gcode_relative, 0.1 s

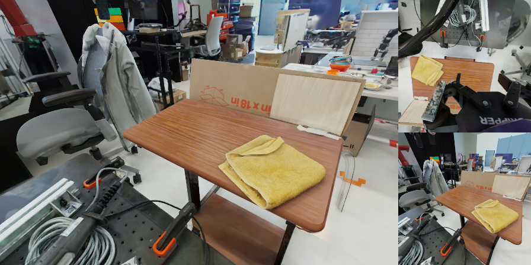R 420 87 327, -12 -2 -99, -13 99 0, 88. Camera 189 -308 336, 62 57 -54, 65 -76 -6

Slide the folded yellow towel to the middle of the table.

G91 G1 X8.5 Y-19.5 Z-15.6 A0.4 B-0.6 C-2.6 S87.6
